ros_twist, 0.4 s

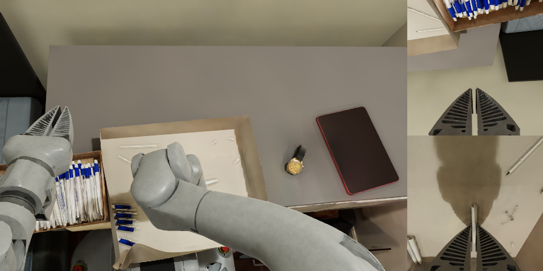R 558 -125 21, 10 -35 -93, 99 13 6, 8. L 687 171 224, 84 -14 -52, 15 99 -2, 8. Camera 372 27 881, 34 -19 -92, -14 -98 15

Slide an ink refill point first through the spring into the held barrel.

right_twist: {linear: {x: 0.000, y: -0.001, z: -0.002}, angular: {x: 0.00, y: 0.00, z: 0.00}}
right_gripper: {position: 0.023}
left_twist: {linear: {x: 0.000, y: 0.008, z: -0.008}, angular: {x: 0.07, y: 0.04, z: 0.03}}
left_gripper: {position: 0.007}
